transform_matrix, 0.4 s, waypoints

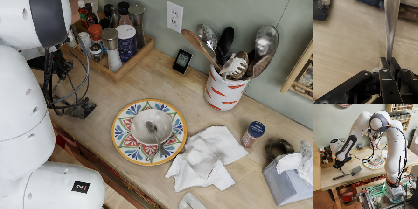R 328 423 50, 2 0 -100, -35 94 0, 7. Camera 15 -271 821, 46 34 -82, 60 -80 1
matrix: -0.935 -0.353 0.024 0.328 -0.353 0.936 0.005 0.423 -0.024 -0.004 -1.000 0.050; gripper: 0.007

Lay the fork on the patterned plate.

matrix: -0.929 -0.369 -0.009 0.324 -0.369 0.929 -0.004 0.414 0.010 0.000 -1.000 0.061; gripper: 0.000
